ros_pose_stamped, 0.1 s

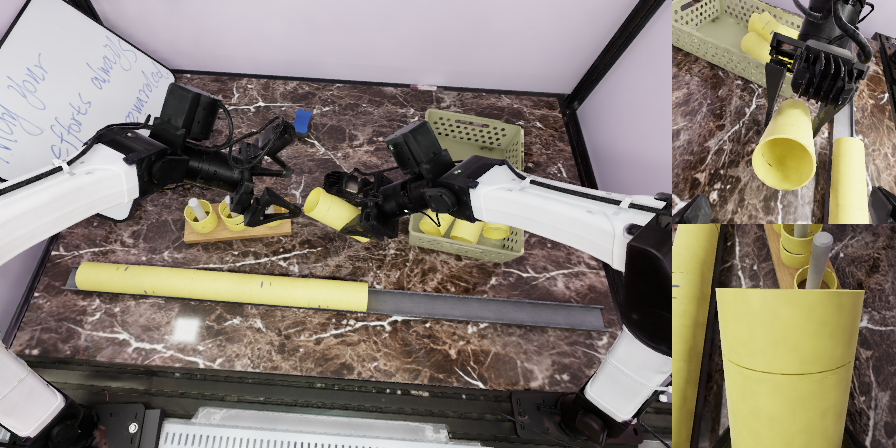R 329 -36 107, 9 71 -70, 99 -14 -2, 52. L 339 63 183, 1 -85 -52, -95 -17 26, 90. Camera 0 5 724, 45 -3 -89, -2 -100 2
right_pose: {position: {x: 0.3288, y: -0.0359, z: 0.1069}, orientation: {x: -0.698, y: -0.602, z: -0.288, w: 0.261}}
right_gripper: {position: 0.0516}
left_pose: {position: {x: 0.3391, y: 0.0627, z: 0.1830}, orientation: {x: 0.706, y: -0.513, z: 0.290, w: 0.393}}
left_gripper: {position: 0.0902}

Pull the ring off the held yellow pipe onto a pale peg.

right_pose: {position: {x: 0.3261, y: -0.0302, z: 0.1136}, orientation: {x: -0.680, y: -0.610, z: -0.299, w: 0.276}}
right_gripper: {position: 0.0113}
left_pose: {position: {x: 0.3351, y: 0.0620, z: 0.1869}, orientation: {x: 0.700, y: -0.513, z: 0.284, w: 0.407}}
left_gripper: {position: 0.0907}
